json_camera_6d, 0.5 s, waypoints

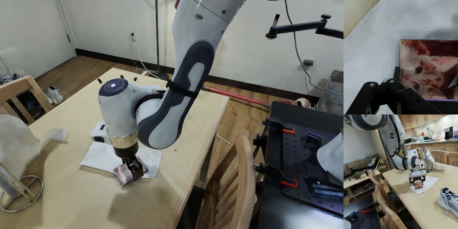R -140 192 682, 0 75 66, 60 53 -60, 76. Camera 606, 0 -75 -66
{"arm": {"position": [-0.140, 0.192, 0.682], "rotation": [0.802, -0.390, 0.452, 0.597, 0.529, -0.602], "gripper": 0.076}}

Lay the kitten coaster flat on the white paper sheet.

{"arm": {"position": [-0.136, 0.192, 0.682], "rotation": [0.802, -0.394, 0.449, 0.597, 0.528, -0.604], "gripper": 0.036}}
